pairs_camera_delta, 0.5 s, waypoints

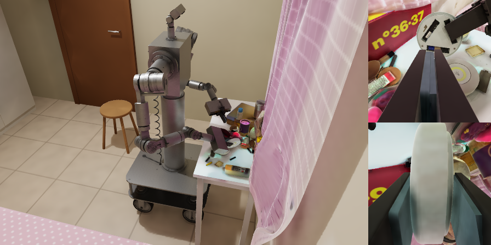R 270 119 1654, 76 19 63, -23 -82 52, 22. L 257 -14 1751, 33 82 -47, -93 21 -30, 0. Base. Camera 1138, 0 -83 -56

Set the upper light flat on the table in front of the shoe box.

R: position x=+25 y=+13 z=-13 rotation rx=-30.7 ry=-5.6 rz=-20.7 grip=-7 | L: rotation rx=+0.0 ry=+0.0 rz=+0.0 | base forward=+0 left=+0 turn_left=+0.0
